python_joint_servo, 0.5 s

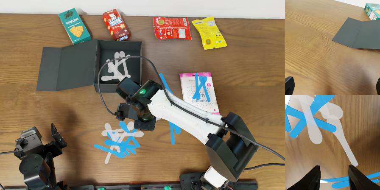R joints 43 103 72 -63 0 -33, 227 -45 85, -4 -5 -100, 97 -24 -3, 32. L joints 11 1 7 -29 -3 -7, 211 304 135, 89 25 -39, 30 -95 8, 90. Camera 31 45 924, 33 -10 -94, -11 -99 7
right.servo_j([0.754, 1.795, 1.260, -1.100, 0.001, -0.574])
right.gripper.move(0.032)
left.servo_j([0.184, 0.016, 0.119, -0.509, -0.060, -0.124])
left.gripper.move(0.090)

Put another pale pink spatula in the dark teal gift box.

right.servo_j([0.868, 1.752, 1.198, -1.044, 0.001, -0.661])
right.gripper.move(0.033)
